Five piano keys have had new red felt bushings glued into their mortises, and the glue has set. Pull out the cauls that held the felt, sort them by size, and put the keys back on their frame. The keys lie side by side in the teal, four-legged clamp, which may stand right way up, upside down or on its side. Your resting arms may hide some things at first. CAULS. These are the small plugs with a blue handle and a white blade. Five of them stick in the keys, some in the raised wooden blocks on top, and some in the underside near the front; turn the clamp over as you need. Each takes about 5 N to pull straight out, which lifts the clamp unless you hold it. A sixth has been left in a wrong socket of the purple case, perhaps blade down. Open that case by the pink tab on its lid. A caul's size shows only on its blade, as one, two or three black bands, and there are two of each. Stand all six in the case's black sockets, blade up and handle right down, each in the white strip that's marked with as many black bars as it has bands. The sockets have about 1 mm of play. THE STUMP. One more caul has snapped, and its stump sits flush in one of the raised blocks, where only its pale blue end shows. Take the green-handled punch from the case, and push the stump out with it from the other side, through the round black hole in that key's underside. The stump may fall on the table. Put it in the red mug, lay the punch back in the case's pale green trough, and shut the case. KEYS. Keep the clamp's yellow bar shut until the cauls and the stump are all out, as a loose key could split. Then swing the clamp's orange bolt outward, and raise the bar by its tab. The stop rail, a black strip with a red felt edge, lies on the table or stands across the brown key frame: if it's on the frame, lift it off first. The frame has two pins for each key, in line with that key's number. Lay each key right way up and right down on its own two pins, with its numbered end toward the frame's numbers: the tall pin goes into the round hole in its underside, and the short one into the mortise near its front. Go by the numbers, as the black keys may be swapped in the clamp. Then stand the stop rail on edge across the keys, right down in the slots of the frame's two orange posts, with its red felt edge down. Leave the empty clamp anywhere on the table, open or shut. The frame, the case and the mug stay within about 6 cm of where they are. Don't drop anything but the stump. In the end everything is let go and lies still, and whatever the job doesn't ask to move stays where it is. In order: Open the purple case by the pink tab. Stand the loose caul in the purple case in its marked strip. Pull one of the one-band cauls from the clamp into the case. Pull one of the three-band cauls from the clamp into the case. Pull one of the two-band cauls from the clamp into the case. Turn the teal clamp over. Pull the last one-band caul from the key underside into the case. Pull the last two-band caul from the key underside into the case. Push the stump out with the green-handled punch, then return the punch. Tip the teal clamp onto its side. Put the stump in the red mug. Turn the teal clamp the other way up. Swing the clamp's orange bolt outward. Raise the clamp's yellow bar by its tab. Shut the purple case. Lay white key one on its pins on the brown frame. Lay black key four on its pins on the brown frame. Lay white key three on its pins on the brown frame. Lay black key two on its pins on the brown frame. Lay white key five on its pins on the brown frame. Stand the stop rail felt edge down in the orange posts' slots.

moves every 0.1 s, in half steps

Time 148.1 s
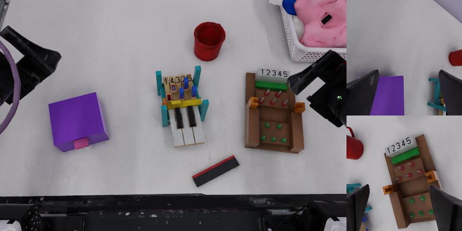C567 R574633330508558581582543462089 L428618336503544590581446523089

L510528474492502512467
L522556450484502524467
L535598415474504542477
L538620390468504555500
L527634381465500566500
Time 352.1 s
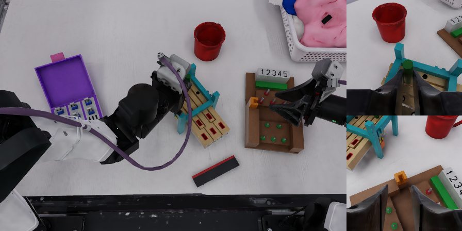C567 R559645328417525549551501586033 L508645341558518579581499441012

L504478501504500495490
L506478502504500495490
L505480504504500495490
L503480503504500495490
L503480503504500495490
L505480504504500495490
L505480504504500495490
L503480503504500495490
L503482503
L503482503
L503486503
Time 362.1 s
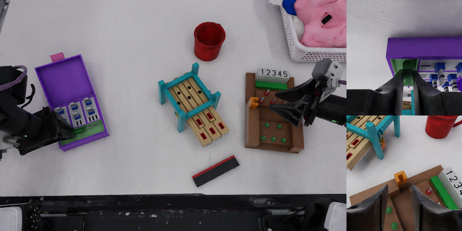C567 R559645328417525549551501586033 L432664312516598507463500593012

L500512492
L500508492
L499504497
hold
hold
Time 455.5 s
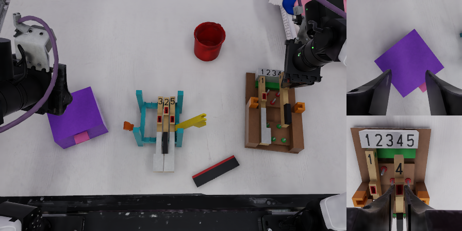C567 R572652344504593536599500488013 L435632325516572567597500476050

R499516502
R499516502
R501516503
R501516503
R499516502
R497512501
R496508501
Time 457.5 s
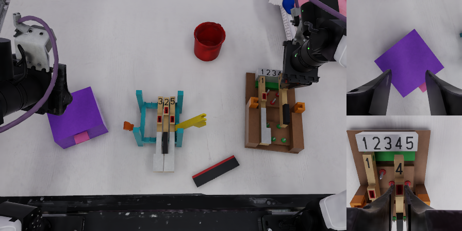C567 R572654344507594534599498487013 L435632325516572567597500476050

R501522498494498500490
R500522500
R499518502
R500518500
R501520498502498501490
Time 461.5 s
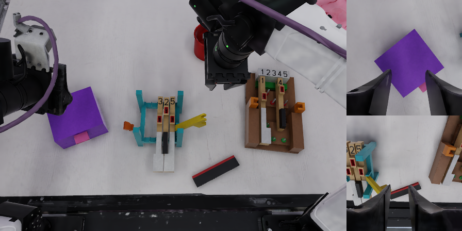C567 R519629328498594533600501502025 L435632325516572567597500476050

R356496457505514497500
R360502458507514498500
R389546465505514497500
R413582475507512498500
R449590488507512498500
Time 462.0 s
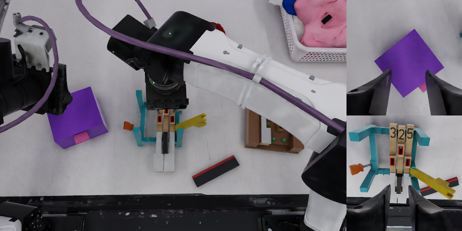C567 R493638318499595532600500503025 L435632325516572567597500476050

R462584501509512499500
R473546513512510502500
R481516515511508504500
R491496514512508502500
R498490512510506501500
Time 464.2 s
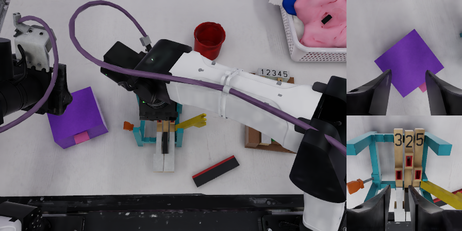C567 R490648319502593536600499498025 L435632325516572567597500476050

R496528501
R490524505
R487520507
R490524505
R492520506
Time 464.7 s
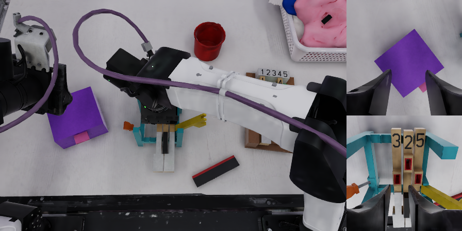C567 R490652318502593535600498498025 L435632325516572567597500476050

R492520506
R492522506
R494528505
R494524505
R492518504
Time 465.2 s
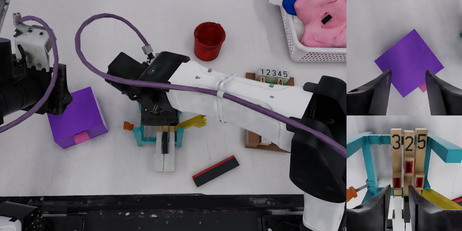C567 R490654318502593536600499498025 L435632325516572567597500476050

R492514506
R494514505
R495514503
R495514503
R497512503
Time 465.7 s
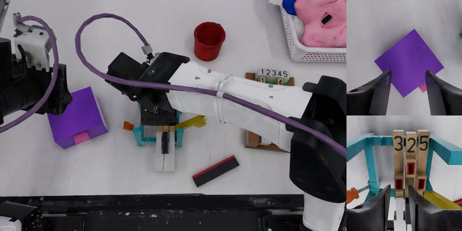C567 R489655319501593537600500498025 L435632325516572567597500476050

R497510501
R500510500
R502510501
R503508499
R500508500
R503508499
R503508499
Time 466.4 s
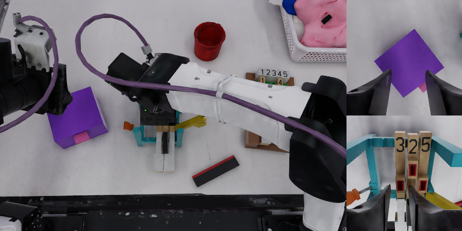C567 R489655319500593537600501498025 L435632325516572567597500476050

R500506500
R500504500
hold
hold
hold
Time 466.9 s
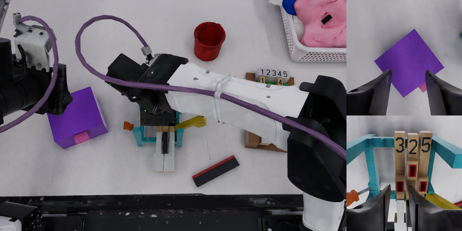C567 R489656319501593536600500498025 L435632325516572567597500476050

R501500498498500499474
R501500498498500499474
R496500499500500500484
R496500499500500500488
R496500499500500500488
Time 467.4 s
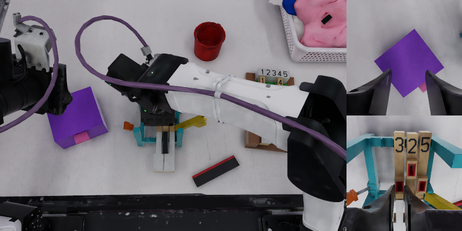C567 R490656319501593536600499498013 L435632325516572567597500476050

R497500501500502500488
R497490501
R497480501
R498458499
R498438499
R499406502
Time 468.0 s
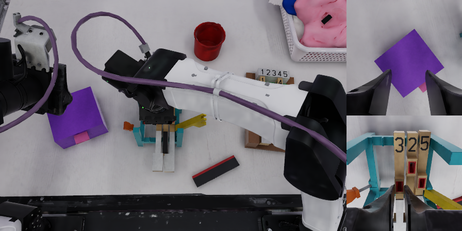C567 R489652319502594535600499498013 L435632325516572567597500476050

R502384501
R507376498
R513378492
R533392487
R550408482496500492490
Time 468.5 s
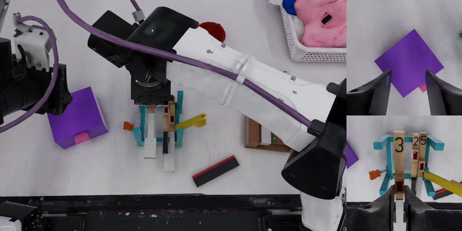C567 R486633321498593538600503498013 L435632325516572567597500476050

R586430481497500491490
R612438485498500493490
R652436495
R684426507506502502490
R693438527509504505490
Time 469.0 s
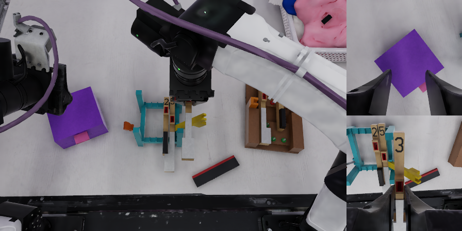C567 R506627319505595532600496496013 L435632325516572567597500476050

R684460543510504507490
R671496549509500505490
R662524553508498502490
R655534553510496503490
R650534555511494504490
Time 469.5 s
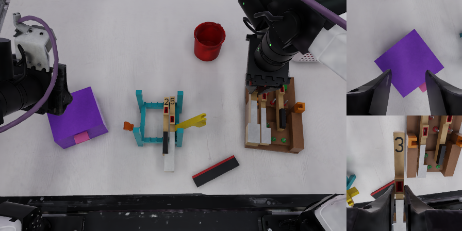C567 R543629327508595529599496486013 L435632325516572567597500476050

R640534556515494505490
R628538554517492505490
R583556543518488503490
R546568533518486503490
R513570525518486502490
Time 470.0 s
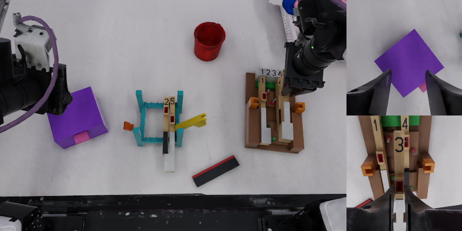C567 R567643333508596528598497483013 L435632325516572567597500476050

R500564525518490502490
R500534527518494502490
R500512527518496502490
R501496523516498501490
R503494516513498500490
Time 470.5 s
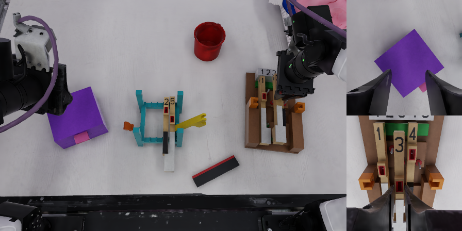C567 R566652335505595532599499487013 L435632325516572567597500476050

R503494509508500500490
R505494506506500500490
R505492504506500500490
R503492503
R504490501
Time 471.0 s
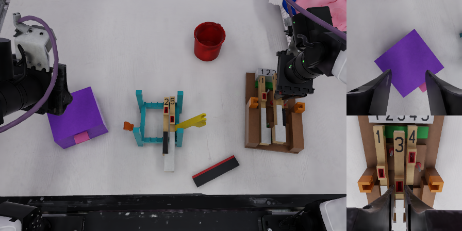C567 R566652336505594534599499488013 L435632325516572567597500476050

R501488503
R501490503
R500494500
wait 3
R501508498
R500514500503500499490
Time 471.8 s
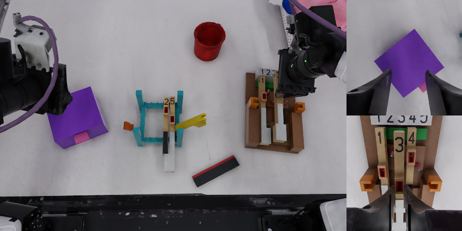C567 R567651336505593536599500488013 L435632325516572567597500476050

R502516501
R501516503505500497490
R502512507507500498490
R501508509509500499490
R501504509507500498490
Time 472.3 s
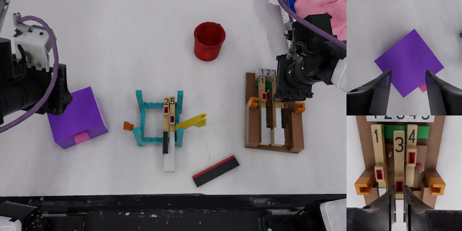C567 R567655335504593537599500488013 L435632325516572567597500476050

R501498509507500498490
R501498509
R502500507
R503500505
R503500503
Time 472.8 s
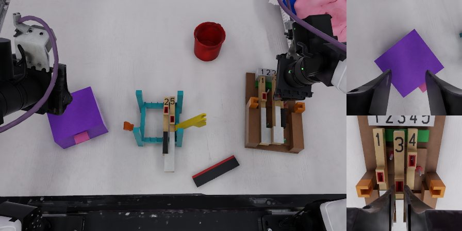C567 R567654336504592539599500488013 L435632325516572567597500476050

hold
hold
hold
hold
hold
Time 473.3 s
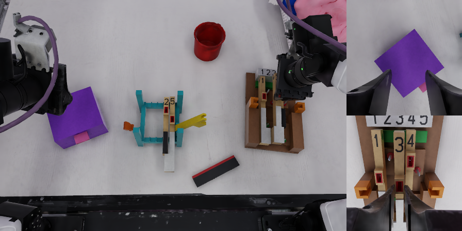C567 R567655336505592539599499488013 L435632325516572567597500476050

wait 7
R500506500496500499490
R500512500
R500518500494500498490
R501522503492500498490
R501526503492500498490
R501528503492500498490
R499528502496500499490
R500530500502500501490
R500532500
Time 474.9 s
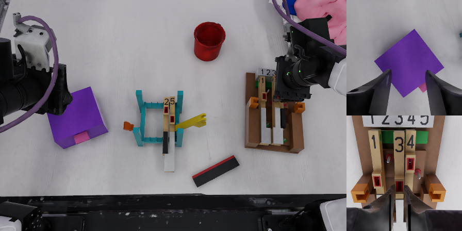C567 R567657336506592538599499487013 L435632325516572567597500476050

R499530502
R499518502
R499514502
R500512500
R500512500
R500512500
R500512500
R500512500
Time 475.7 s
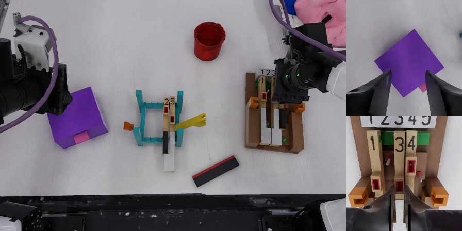C567 R567659336506592540599499488013 L435632325516572567597500476050

R500510500
R500508500
R498506499
R498504499
R498504499
R501504498
R501504498
R501504498
R500504500
R501504498
R498504499
R498504499
R498504499498500499514
R501504498498500499514
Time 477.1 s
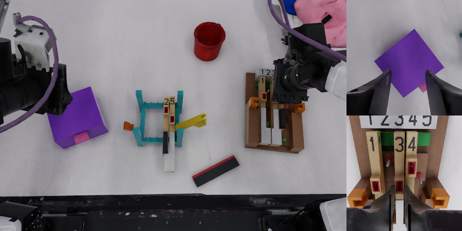C567 R567660337505592540599500488018 L435632325516572567597500476050

R501504498498500499513
R506504495
R508504496
R508504496
R508504496
R508488496
R508474496
R508440496
R508404496
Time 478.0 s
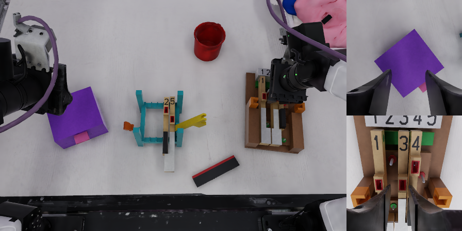C567 R566659336505592538599500489025 L435632325516572567597500476050

R503372499
R499356497
R466342481
R437334468498500499500
R386364456
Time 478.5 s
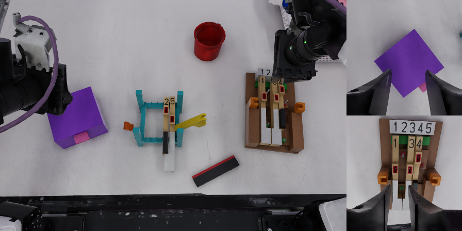C567 R562639340505592540600499491025 L435632325516572567597500476050

R360402446494500500500
R350452438490504499500
R348480444486508498500
R351484454490510499500
R353476462496512501500
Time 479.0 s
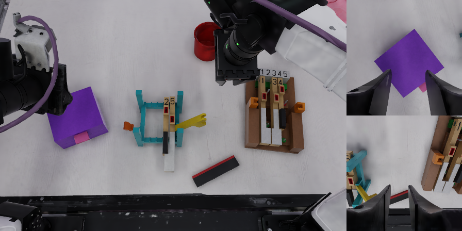C567 R525631333500593536600499501025 L435632325516572567597500476050

R353476467499512502500
R355484469502512501500
R381528471500512500500
R409570476501510498500
R449578482501512498500
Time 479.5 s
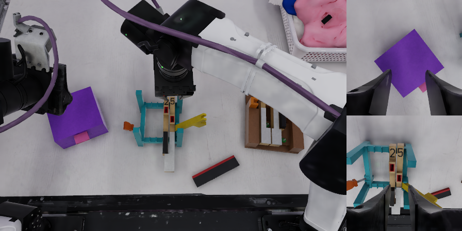C567 R498637327499594534600499503025 L435632325516572567597500476050

R464570495504512501500
R478532504507510504500
R487500507509508505500
R494480505509506505500
R501476503508506502500
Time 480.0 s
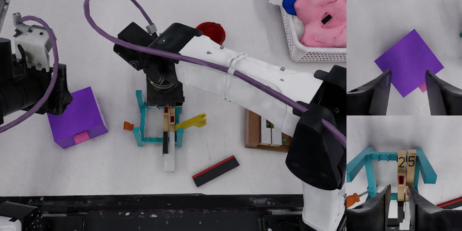C567 R493649327500594534600500500025 L435632325516572567597500476050

R505478497506506500500
R508478496504506499500
R508478496
R508478494
R508478496
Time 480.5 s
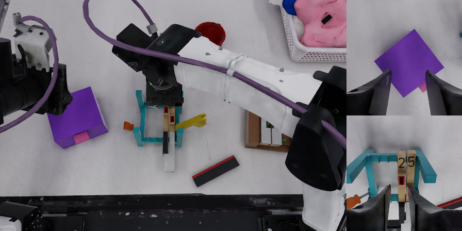C567 R493649327502594535600499498025 L435632325516572567597500476050

R505480497
R503480499
R499484502
R497488501
R495496503
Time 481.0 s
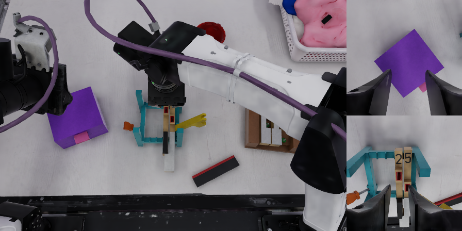C567 R494646327502593536600499497025 L435632325516572567597500476050

R495500503
R495498503
R495500503
R495500503
R497500501
R497502501
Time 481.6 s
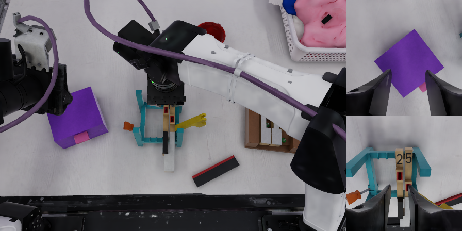C567 R494646327501593536600500497025 L435632325516572567597500476050

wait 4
R498520499
R498532499
R499542497
R502544494
R504546495
R501542496
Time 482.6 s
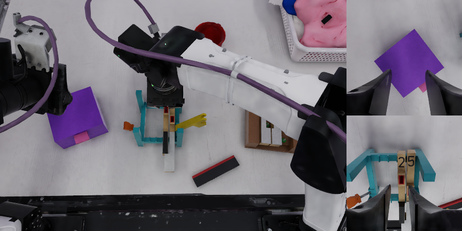C567 R493648327500593537600501497025 L435632325516572567597500476050

R503544497
R506540495
R506540494
R506542494497498495500
R509548492495498494500
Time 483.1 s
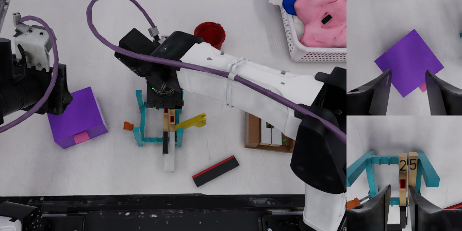C567 R492651328499593538600502497025 L435632325516572567597500476050

R508544494495498494500
R508538494495498494500
R508536494495498494500
R509536492496498492500
R509536492496498492500
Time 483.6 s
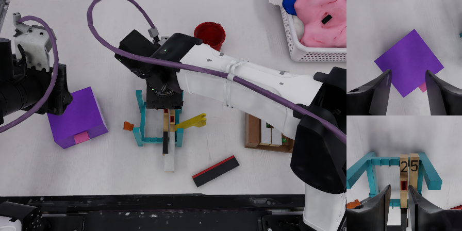C567 R492652328499592538600503497025 L435632325516572567597500476050

R511536491496498492500
R511532493496498492500
R508524496497500495500
R502512501
hold
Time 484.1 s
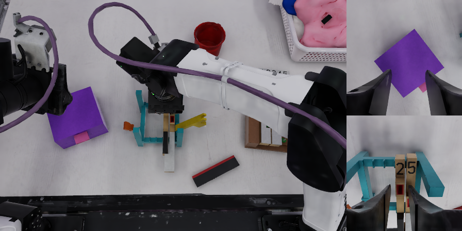C567 R493656327501593536600499498025 L435632325516572567597500476050

hold
R500502500500500500475
R500502500500500500475
R497502501499502502484
R498502499499502502488
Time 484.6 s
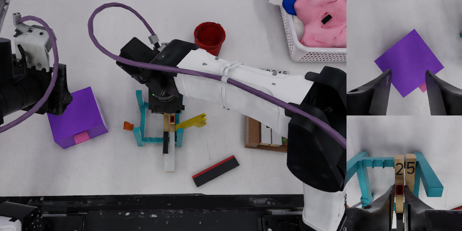C567 R494656327502593537600499499013 L435632325516572567597500476050

R498502499499500502488
R498502499499500502488
R498492499
R498482499
R498460499
R498438499
R498404499
R498378499
R504368495
